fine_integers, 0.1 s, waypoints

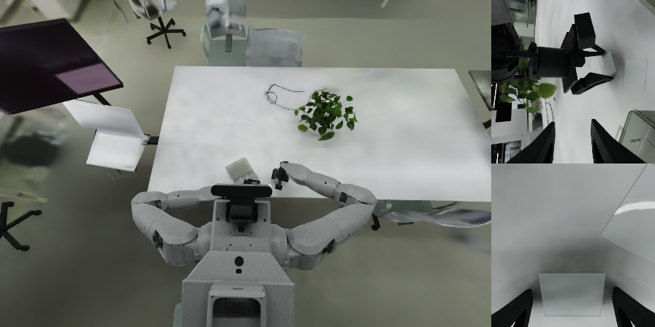R 443 -229 12, 0 -1 -100, 22 98 -1, 67. L 360 -72 146, 44 -84 -33, -29 22 -93, 30. Camera 1 -17 1339, 38 2 -92, 3 -100 -1
44313,-22949,1238,3492,31211,-129,6710,36042,-7232,14649,-7552,22992,-16945,3009

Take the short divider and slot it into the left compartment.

44320,-22916,1170,3495,31198,-301,5365,36067,-7229,14666,-7613,23018,-16902,3181
